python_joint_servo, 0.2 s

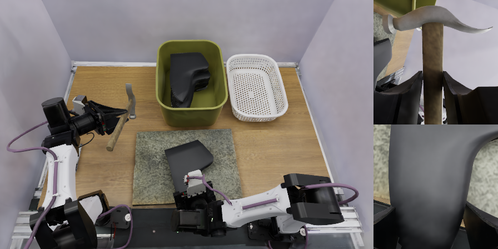R joints 95 92 43 -21 51 62, 82 -3 44, 74 30 -60, 39 -92 2, 80. L joints 23 56 40 -16 64 -74, 269 240 259, 70 -67 -25, 33 0 94, 28. Camera -169 18 940, 52 2 -85, 7 -100 2
right.servo_j([1.661, 1.598, 0.755, -0.366, 0.887, 1.078])
right.gripper.move(0.080)
left.servo_j([0.404, 0.982, 0.706, -0.286, 1.113, -1.286])
left.gripper.move(0.028)

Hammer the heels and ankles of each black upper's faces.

right.servo_j([1.665, 1.600, 0.765, -0.362, 0.908, 1.085])
right.gripper.move(0.040)
left.gripper.move(0.000)
